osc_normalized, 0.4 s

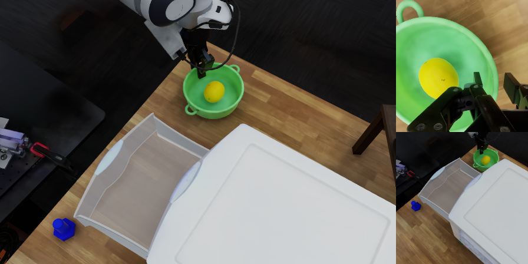R 305 540 46, 12 -6 -99, -91 39 -13, 35. Camera 686 27 873, -29 38 -88, 80 60 0

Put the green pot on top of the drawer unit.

[0.001, 0.001, -0.003, 0.000, 0.000, 0.000, 0.17]
